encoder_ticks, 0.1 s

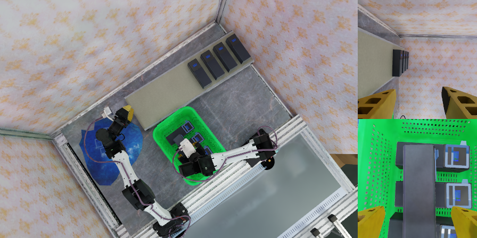R joints 67 99 81 -60 28 64, 214 -5 140, 49 -2 -87, -2 -100 1, 73. L joints -4 132 100 26 67 -86, 549 76 219, 26 -96 -5, 3 -4 100, 51. Camera 241 35 1424, 10 -9 -99, -66 -75 0
2810,3174,2969,1366,2367,2778,73,2002,3548,3189,2347,2813,1068,51

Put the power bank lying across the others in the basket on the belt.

2805,3166,2921,1417,2365,2766,73,2002,3548,3189,2347,2813,1068,52
